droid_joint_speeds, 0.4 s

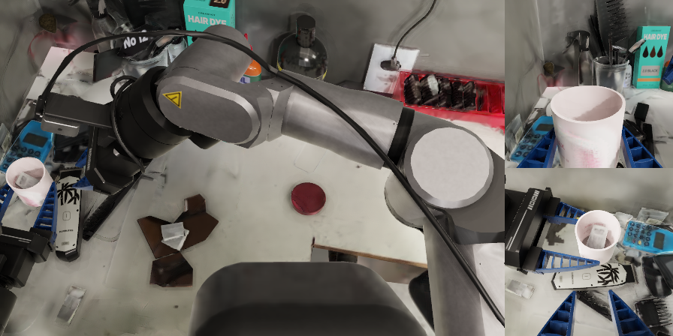R joints -113 -27 78 -68 57 -52 61, 390 227 156, 0 66 -75, 100 2 1, 30. L joints 28 31 18 -136 -100 -17 -51, 394 310 107, 98 -21 0, -21 -98 0, 53. Camera -1 10 857, 49 -2 -87, -2 -100 1

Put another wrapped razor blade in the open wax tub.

[-0.09, 0.20, 0.04, 0.20, 0.24, -0.59, -0.02, 0.63, 0.00, 0.00, 0.00, 0.00, 0.00, 0.00, 0.00, 0.89]
